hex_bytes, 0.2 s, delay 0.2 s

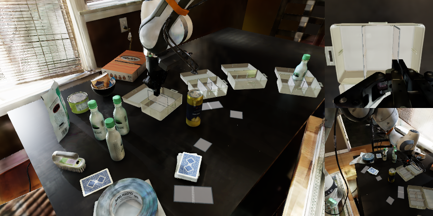R -38 452 707, -2 100 -2, -62 -3 -78, 5. Camera 546, -2 60 80, 100 3 0

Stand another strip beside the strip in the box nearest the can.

7FC7FD848800800800FFF
